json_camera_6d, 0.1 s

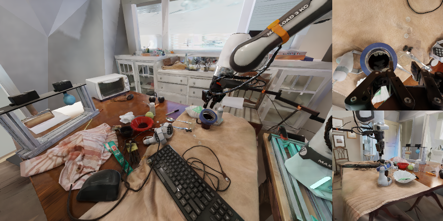R 240 -24 636, -18 84 51, -95 -2 -31, 40. Camera 498, -2 -86 -51
{"arm": {"position": [0.240, -0.024, 0.636], "rotation": [0.255, 0.544, -0.800, -0.950, -0.015, -0.313], "gripper": 0.040}}

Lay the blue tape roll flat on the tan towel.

{"arm": {"position": [0.234, -0.021, 0.657], "rotation": [0.194, 0.558, -0.807, -0.964, -0.041, -0.261], "gripper": 0.040}}
